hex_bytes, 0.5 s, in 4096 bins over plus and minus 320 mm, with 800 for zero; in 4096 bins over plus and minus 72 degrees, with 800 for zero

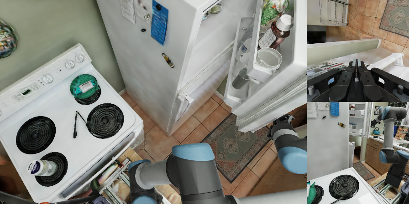R 532 709 222, 42 65 64, -36 76 -54, 1. Camera 1099, 0 92 40, 100 0 0

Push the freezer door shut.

7528217D9800800800FFE
